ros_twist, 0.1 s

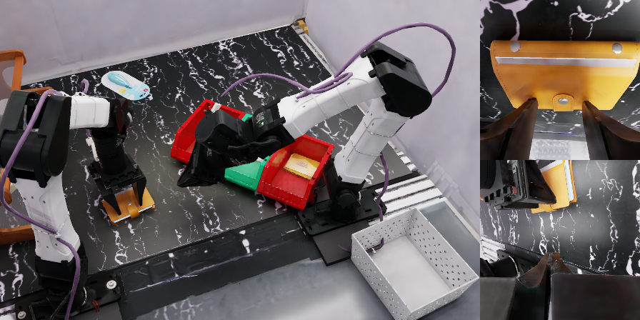R 128 24 129, 58 52 -63, -6 -75 -66, 0. L 188 149 34, -9 1 -100, 17 -99 -2, 44. Camera -579 169 964, 63 -24 -74, -36 -93 0

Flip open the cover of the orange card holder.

right_twist: {linear: {x: 0.000, y: 0.000, z: 0.000}, angular: {x: 0.00, y: 0.00, z: 0.00}}
right_gripper: {position: 0.000}
left_twist: {linear: {x: -0.003, y: 0.006, z: 0.033}, angular: {x: 0.00, y: 0.00, z: 0.00}}
left_gripper: {position: 0.040}
